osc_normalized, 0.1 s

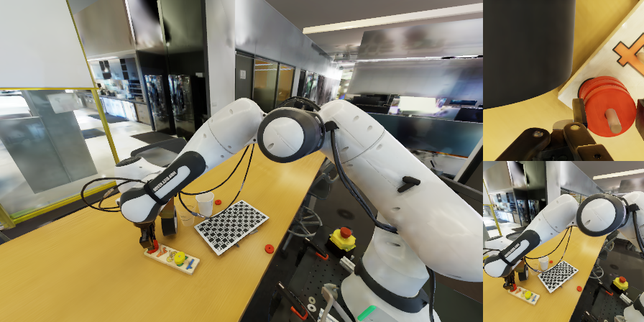R 642 350 49, -1 0 -100, -89 46 1, 36. Camera 108 450 609, 60 -67 -43, -74 -68 3

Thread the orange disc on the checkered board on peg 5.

[0.000, 0.000, 0.000, 0.000, 0.000, 0.000, 1.00]
